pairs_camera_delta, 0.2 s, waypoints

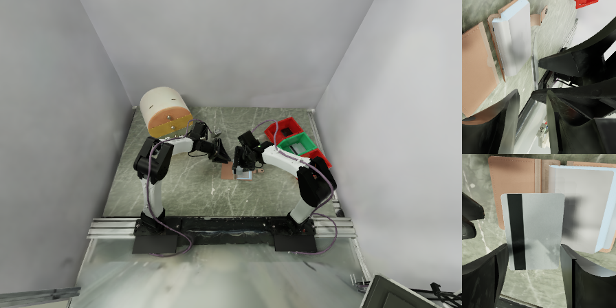R 39 69 994, -34 20 92, 93 22 29, 53. L -20 27 1004, 88 27 39, 47 -46 -75, 24. Camera 956, 3 -52 -85

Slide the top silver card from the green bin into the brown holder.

R: position x=-3 y=-9 z=+2 rotation rx=+2.4 ry=-0.8 rz=+0.9 grip=-6 | L: position x=+0 y=+0 z=+0 rotation rx=+0.4 ry=-0.5 rz=+0.1 grip=-1
